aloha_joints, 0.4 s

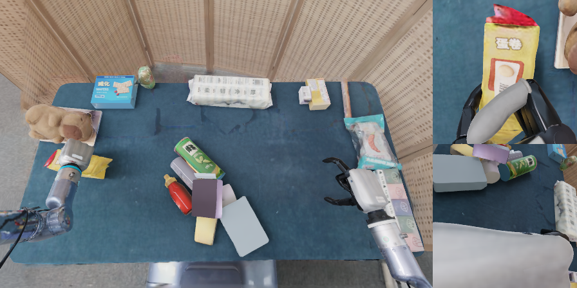R joints 15 -59 7 -100 -84 69 23, 376 -314 214, 18 75 -63, 90 13 41, 97, tips -34 77 130, -50 160 130, -43 84 83, -61 79 76, -73 80 61. L joints -65 -71 24 -88 12 53 50, 430 462 93, -15 26 -95, 98 -5 -17, 58, tips 17 92 123, 33 144 142, 29 76 82, 46 81 73, 59 83 56. Camera 226 -9 858, 36 1 -93, 3 -100 0
[-1.141, -1.241, 0.412, -1.537, 0.204, 0.917, 0.881, 0.58, 0.017, 0.092, 0.123, 0.033, 0.144, 0.142, 0.029, 0.076, 0.082, 0.046, 0.081, 0.073, 0.059, 0.083, 0.056, 0.260, -1.028, 0.117, -1.749, -1.473, 1.211, 0.400, 1.00, -0.034, 0.077, 0.130, -0.050, 0.160, 0.130, -0.043, 0.084, 0.083, -0.061, 0.079, 0.076, -0.073, 0.080, 0.061]

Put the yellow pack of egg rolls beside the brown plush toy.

[-1.089, -1.367, 0.404, -1.386, 0.194, 0.906, 0.874, 0.89, 0.017, 0.092, 0.123, 0.033, 0.144, 0.142, 0.029, 0.076, 0.082, 0.046, 0.081, 0.073, 0.059, 0.083, 0.056, 0.260, -1.028, 0.117, -1.749, -1.473, 1.211, 0.400, 1.00, -0.034, 0.077, 0.130, -0.050, 0.160, 0.130, -0.043, 0.084, 0.083, -0.061, 0.079, 0.076, -0.073, 0.080, 0.061]
